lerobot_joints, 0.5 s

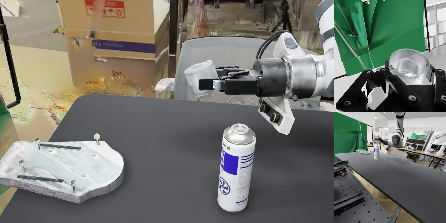R joints -12 52 21 -91 67 90 -124, 572 315 226, -31 95 1, -92 -30 26, 58. Camera -153 218 617, 82 18 -54, 22 -98 0
{"j1.pos": -12.4, "j2.pos": 52.2, "j3.pos": 21.1, "j4.pos": -90.8, "j5.pos": 66.9, "j6.pos": 89.9, "j7.pos": -124.0, "grip.pos": 69}

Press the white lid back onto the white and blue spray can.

{"j1.pos": -20.8, "j2.pos": 52.1, "j3.pos": 23.5, "j4.pos": -100.0, "j5.pos": 67.7, "j6.pos": 81.8, "j7.pos": -142.7, "grip.pos": 22}
